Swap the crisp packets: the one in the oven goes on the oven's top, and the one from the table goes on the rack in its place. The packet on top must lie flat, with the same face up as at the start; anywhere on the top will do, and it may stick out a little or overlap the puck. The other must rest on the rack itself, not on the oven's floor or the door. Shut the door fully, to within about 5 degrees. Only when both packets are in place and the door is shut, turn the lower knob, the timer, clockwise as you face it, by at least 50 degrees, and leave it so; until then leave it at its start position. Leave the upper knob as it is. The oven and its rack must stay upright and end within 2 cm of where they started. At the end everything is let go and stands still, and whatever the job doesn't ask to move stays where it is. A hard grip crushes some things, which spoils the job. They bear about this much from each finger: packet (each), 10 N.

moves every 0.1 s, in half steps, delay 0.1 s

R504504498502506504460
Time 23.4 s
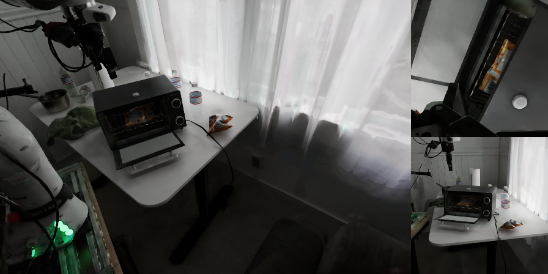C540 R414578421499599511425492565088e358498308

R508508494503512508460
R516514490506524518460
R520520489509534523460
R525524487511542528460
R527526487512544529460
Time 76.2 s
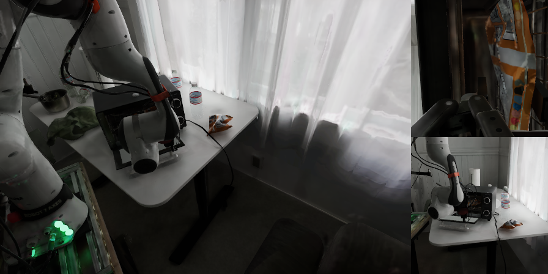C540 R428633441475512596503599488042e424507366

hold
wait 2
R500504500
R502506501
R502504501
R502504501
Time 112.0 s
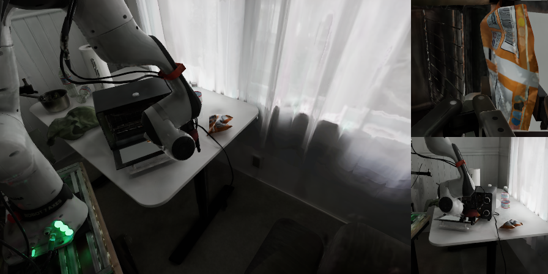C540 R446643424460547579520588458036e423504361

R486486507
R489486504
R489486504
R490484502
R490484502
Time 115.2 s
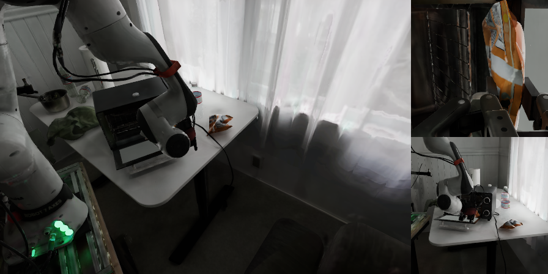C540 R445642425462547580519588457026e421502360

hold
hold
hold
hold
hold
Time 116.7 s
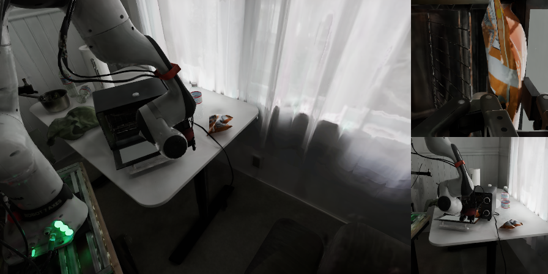C540 R443643428463546581519589459026e422503362

R495510512
R495510512
R497510510
R495510509
R495510509
R495510509
R495508509
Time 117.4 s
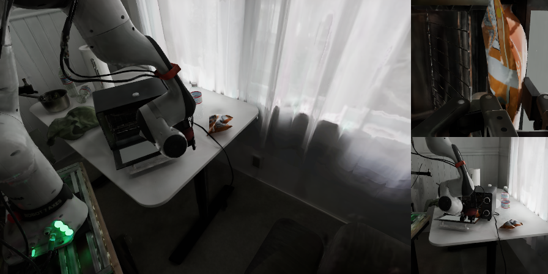C540 R443644429463546581520589458027e422504362

R496506505
R497506503
R497504503
R497504503
R497504503
R497504503
R497504503
R497504503
R497504503
R496504505
R496504505
R496504505
R497504503
R497504503
R500500500
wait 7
R502494494
R508486488
R510480482502500501500
R512472476505500504500
R515466470509500505500
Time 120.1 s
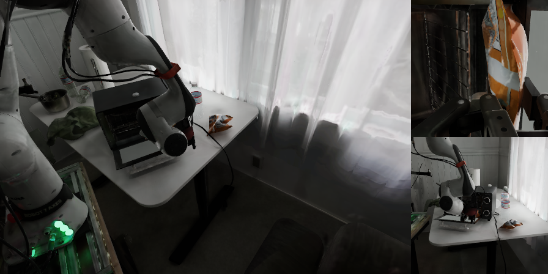C540 R443645429463547580520588458027e422504363

R517460467513500509500
R515462470513502509500
R512466476512502508500
R507472482509502505500
R503476487506502505500
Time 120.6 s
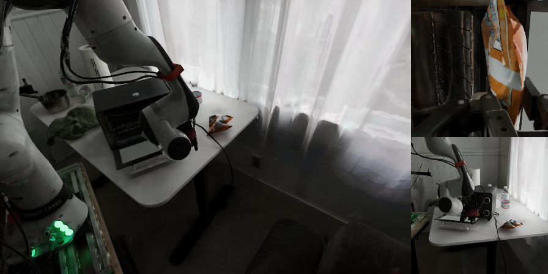C540 R444642427462544581519590461027e423504361

R503476487506500505500
R503476487506500505500
R505480488505502504500
R505484491
R502488494
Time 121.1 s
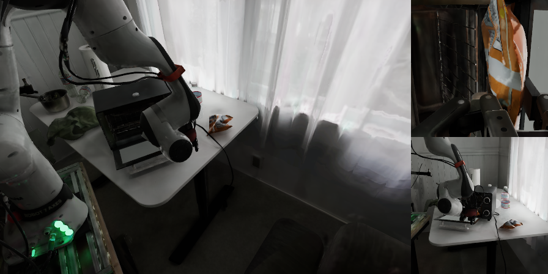C540 R445641425461541582517591463027e423504361

R498490499
R496494499
R494496500
R493498499
R493500499
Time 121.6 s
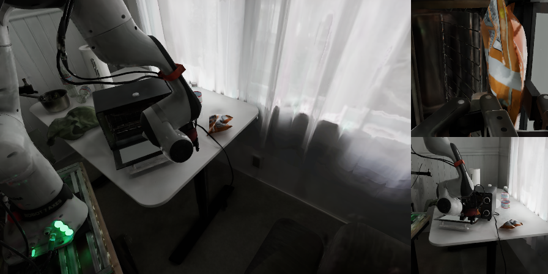C540 R446639425461540583517591463027e423503360

R496502499
hold
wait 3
R507492492504500501500
R511482484509498502500
R519468472516498506500
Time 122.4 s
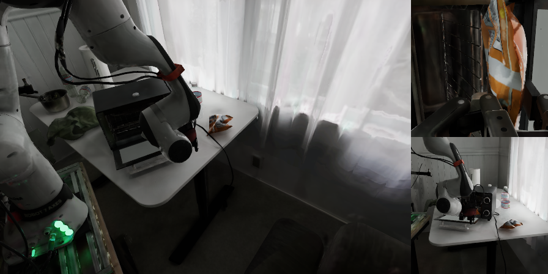C540 R445639425461540583516592463027e423503359

R528456461522498508500
R536450457523500510500
R541448456525500508500
R540440463525498508500
R536434470523496507500
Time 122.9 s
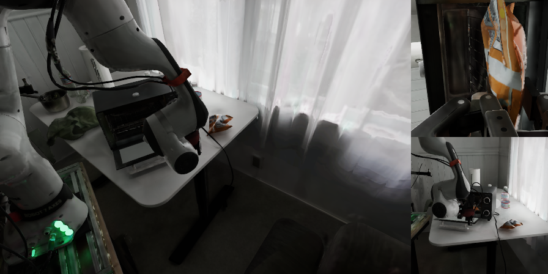C540 R448630418459527587510596474027e425503355

R533420483520496507500
R531408492519496506500
R528396498518496507500
R527388499515496507500
R523390510513498506500
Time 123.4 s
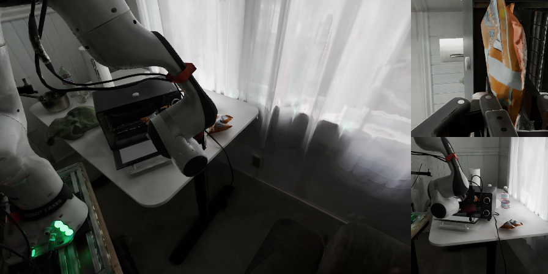C540 R452615416456514589506599487027e424501350

R518392518513498506500
R503416542509498505500
R492442564
R492468562
R484490574499500502500
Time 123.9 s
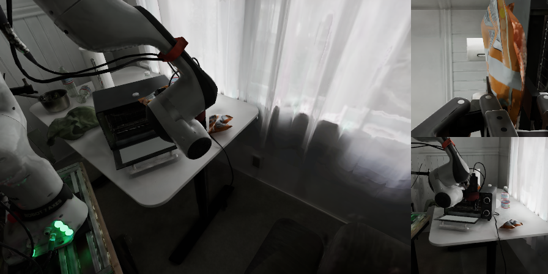C540 R452597421454507588503600494027e416496346

R484506581496504499500
R491510569494506498500
R487512573494506498500
R486510580494506498500
R491508566494506498500
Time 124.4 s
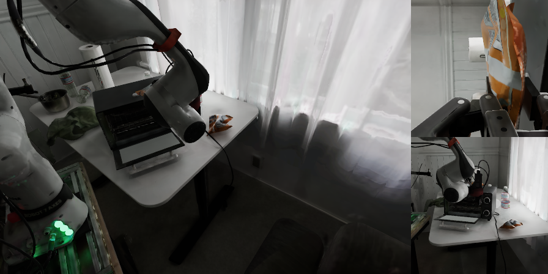C540 R448597434452507588503600494027e414496348

R487508573494506498500
R488508579493506496500
R494508569494506498500
R492508574494506498500
R493510579494506498500
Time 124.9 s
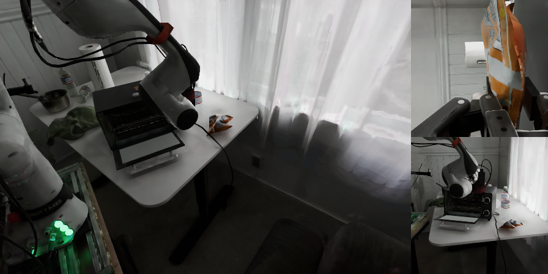C540 R442597446453510588505600492027e411495351

R501508564494506498500
R501508564494504498500
R503510561494504498500
R508510555496504499500
R507514553494504498500
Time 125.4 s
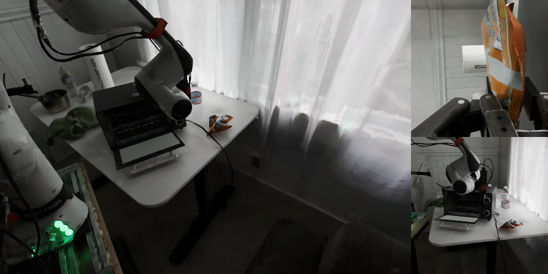C540 R438597456453512588505599490027e409495353

R508518549494504498500
R511520546494504498500
R510524540493504496500
R513528537491506498500
R513530534491506498500
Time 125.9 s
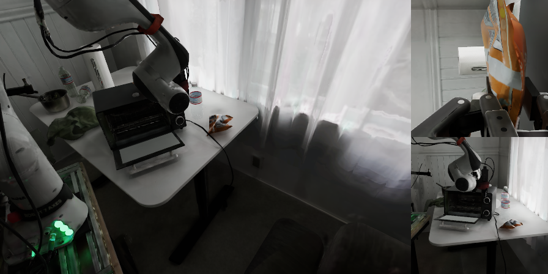C540 R437598461453515587507599487027e408495355

R513530534490504497500
R514530533490504497500
R514526530493504496500
R515522526494504498500
R516520524
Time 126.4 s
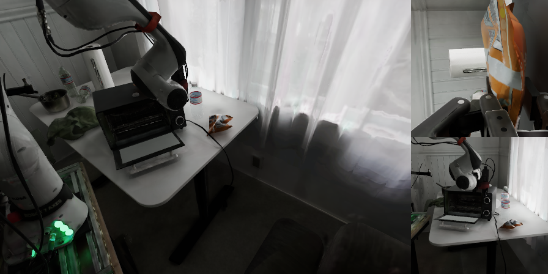C540 R436600463454519587509598483027e408495355

R517518523
R517518523
R517518523
R513516519
R510512513
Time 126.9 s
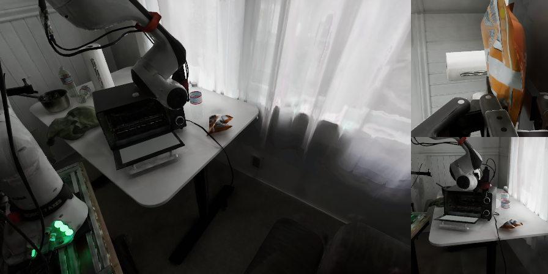C540 R437601464455521587509598482027e408496356

R506508508
R503502503
hold
R500496497
R498496496
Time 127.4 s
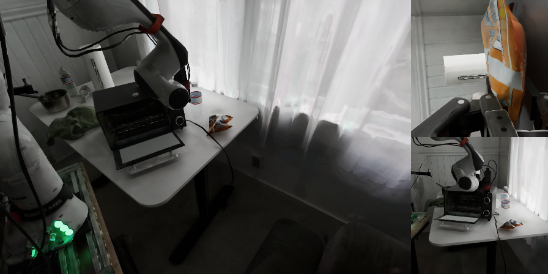C540 R438603466455521587509598481027e410497358

R498496496
R498496496
R498496496
R498496496
R498496496
R498496496
R498496496
R498496496
R498498496
R498500496
R498500496
R498502496
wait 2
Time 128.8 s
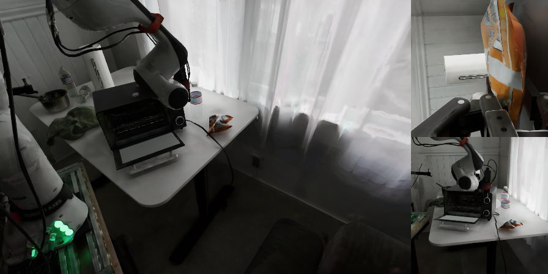C540 R438602466455521587509598481027e409497358

hold
hold
hold
R500500500500500500514
R500500500500500500514
R500500500500500500511
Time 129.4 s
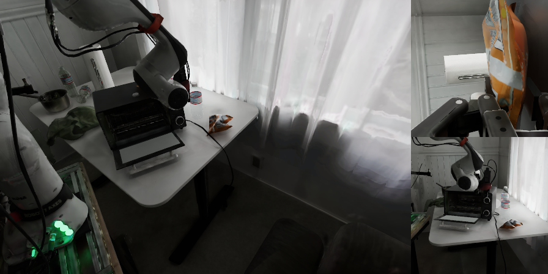C540 R438602466456521587509598481034e409497358

hold
hold
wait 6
R503502497496500499500
R505506491491500495500
R506506487488500492500
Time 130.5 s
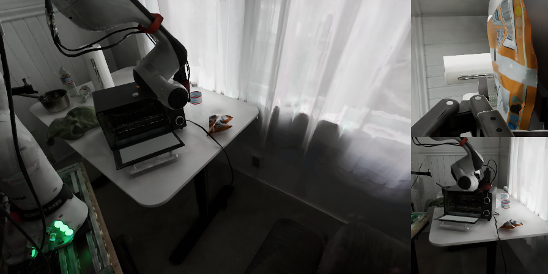C540 R438603466456522587509598480041e409496358

R503506484487498494500
R500504484488496495500
R499504483488496495500
R500506482490496494500
R500506482491496495500
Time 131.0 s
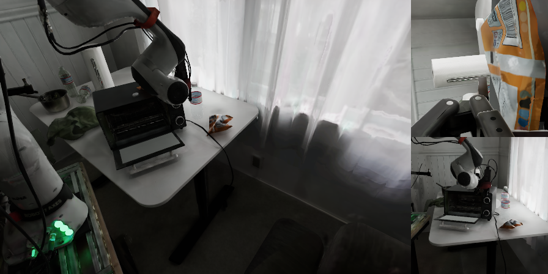C540 R440604463458529586513596474041e407495356

R498506487494496498500
R497504492
R494504495
R494504495
R495504496
R495504496
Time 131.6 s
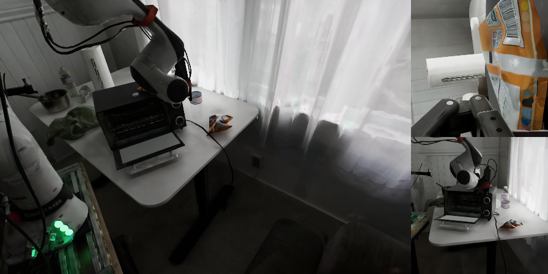C540 R441604462458531585514595472041e406495354

R497502497
hold
hold
hold
hold
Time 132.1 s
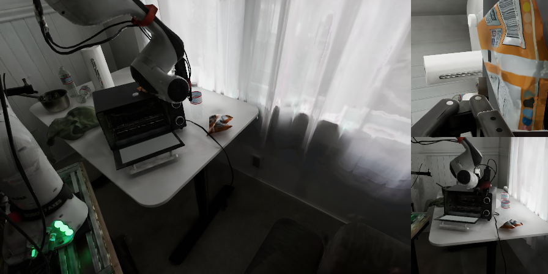C540 R440604461457532584514595471041e406495354

R495496512
R490494521504500501500
R487490528506500502500
R489488535507502504500
R492488538509502505500
R494488537509502505500
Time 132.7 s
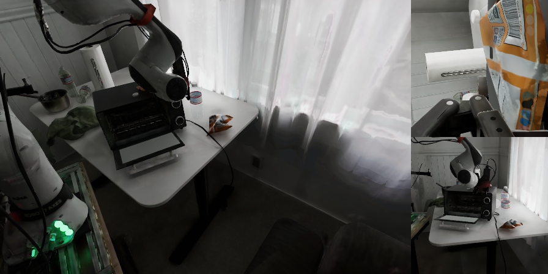C540 R437604463456531584514595472041e406495355

R502490525507502504500
R508492512507502504500
R511494509506502502500
R513494503506502502500
R517492499506502502500
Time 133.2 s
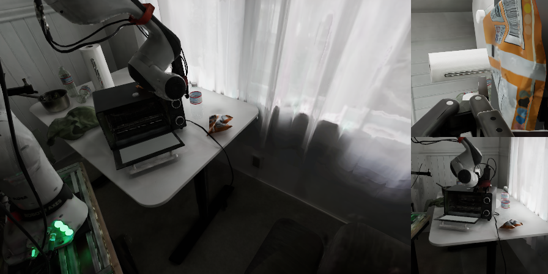C540 R436603465455530584514595473041e406495355

R517492496506502502500
R516490493506502502500
R515490489506500502500
R509490489506500502500
R505490491506500502500
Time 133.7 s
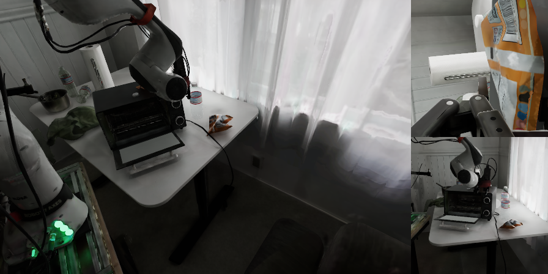C540 R439603463457531585513595473041e406495355

R501490496506498502500
R498490496506498502500
R498490496506498502500
R498492496506498502500
R498494496506498502500
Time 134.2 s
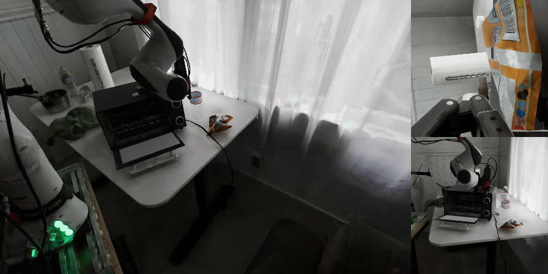C540 R439602463457530585513596473041e406495354

R500498497
hold
R497504500
R496506502
R497504503
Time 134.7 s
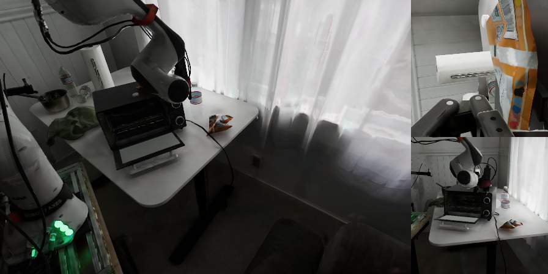C540 R440601462456527586512596475041e406495354

R500504503
R500504503
R503504503
R503504503
R503502503
R503502503
hold
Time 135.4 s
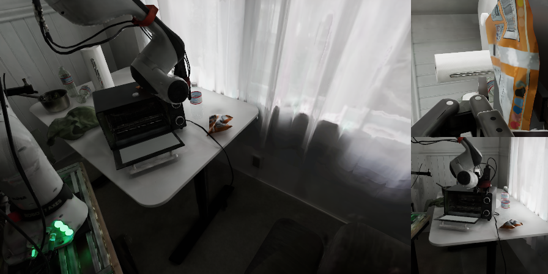C540 R439601462456527585512596476041e406495354

R503500503
R503498503
R502498504
R502498504
R502498504
R503498503
R503498503
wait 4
R501496498496502499510
R501492496491502498510
R502490494487502494507
R502488491482502493500
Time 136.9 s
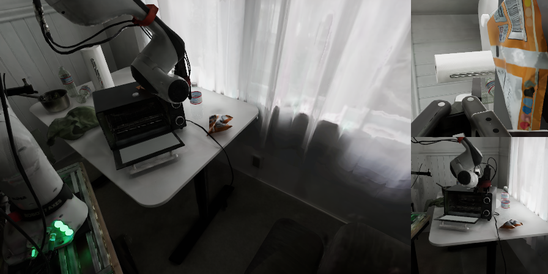C540 R440601463456528585513596475051e406495354

R498494490477500490500
R494502492472500487500
R491510495468500485500
R490516497468500485500
R493516496468500485500
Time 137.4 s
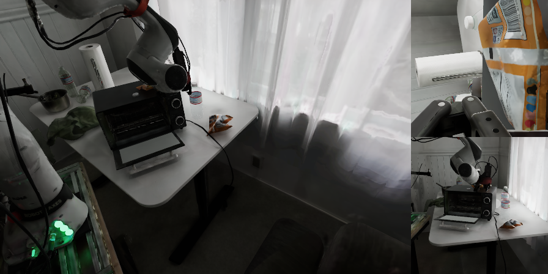C540 R440602463458541581518591464051e403493352

R495516493469500484500
R499516492469502484500
R501514490467502483500
R501508490470502485500
R501504490476502488500
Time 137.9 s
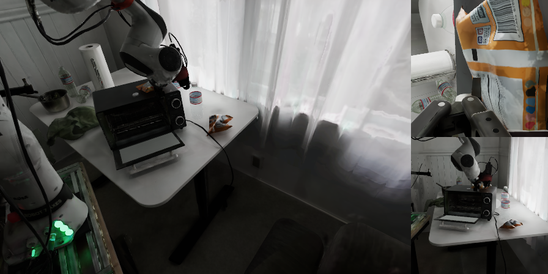C540 R440607463462558572526582449051e401493352

R502498491484504491500
R502496491490504494500
R502496491492504493500
R502494491494502495500
R501494493494502495500
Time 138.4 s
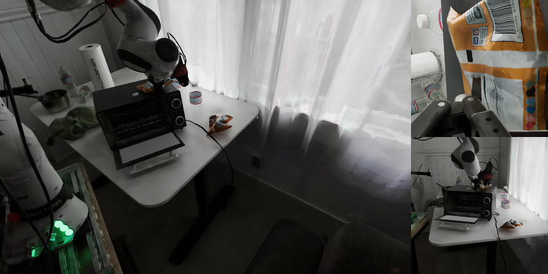C540 R440608462464563568529577444051e400492352

R499494492495502496500
R498492493
R498494493
R497498492
R497502492
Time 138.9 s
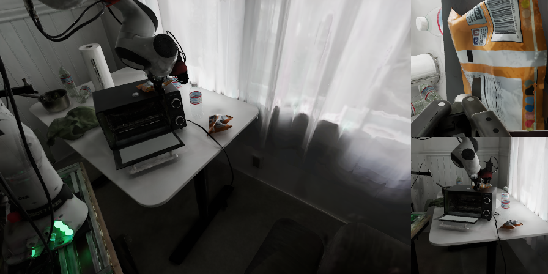C540 R440607463465565567530576442051e399492351

R497504492
R500504494
hold
hold
hold
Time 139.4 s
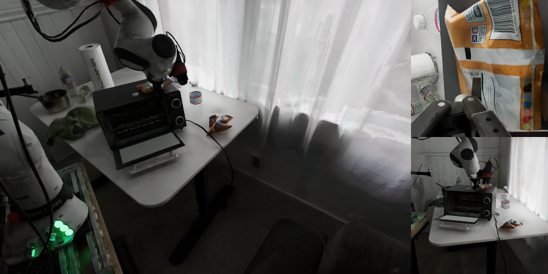C540 R440607461466566567529576441051e398492350

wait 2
R504500493497500497500
R507502485494500498500
R511502478493500496500
R514502475490500497500
R516502469493502496500
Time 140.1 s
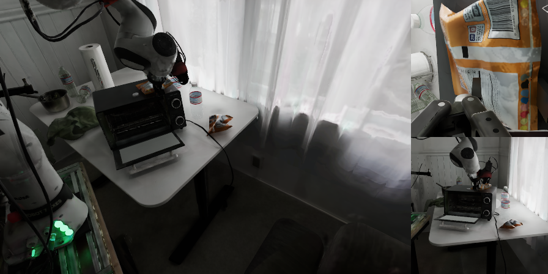C540 R441608459466568565531574440051e398492349

R517504465493502496500
R521506460
R523506454497502500500
R541504446505502504500
R552502439512502508500
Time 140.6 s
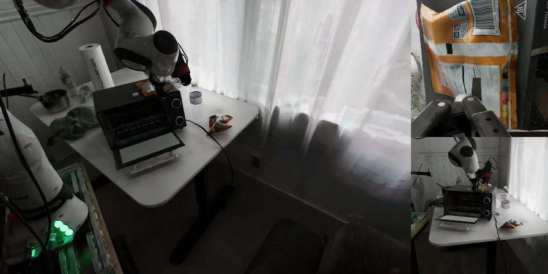C540 R445609453468571563533571437051e398491347

R565502437516498511500
R574502442519498511500
R578506449521496513500
R584516467519496511500
R592526484518496510500
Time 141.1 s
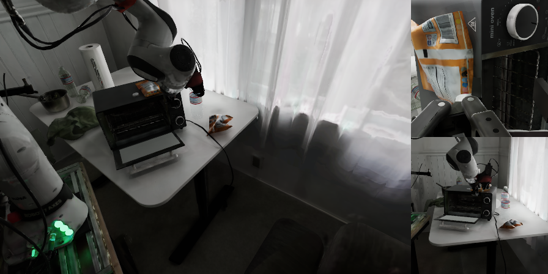C540 R457609440466564569528577442051e401492346

R599532498516494509500
R576530510513494506500
R580532511513494506500
R584532509515496507500
R597532507518496507500
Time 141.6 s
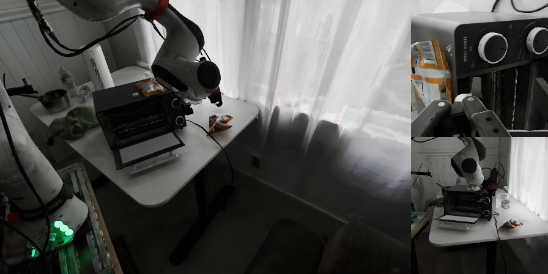C540 R470613436463559572526580447051e412496351

R581528507516498506500
R585532505516498506500
R588532505518496507500
R598534505519496508500
R581528507515496507500
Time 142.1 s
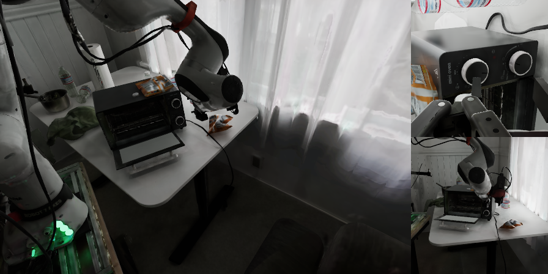C540 R483617434461555574524584451051e422502357

R585534505516498506500
R588534505518496507500
R598536502519496508500
R580530502516496506500
R584534501516496506500
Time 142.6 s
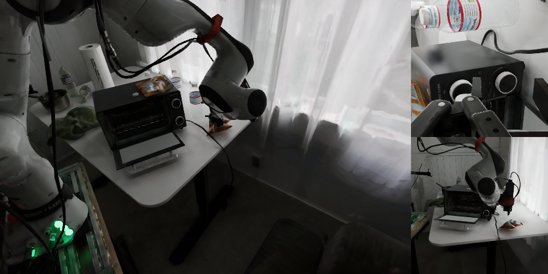C540 R497621432459550577522587455051e434511360

R588536502518496507500
R598536500520496507500
R579532500518498507500
R582536499518498507500
R584538501519496508500
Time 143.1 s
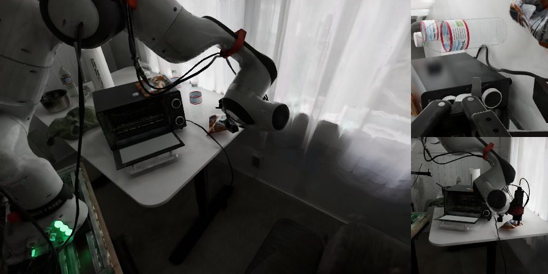C540 R510626430458545579520589459051e445523361

R594540501519496508500
R575534504516498509500
R563554507516498509500
R552568513516498509500e561620475
R547574516516498509500
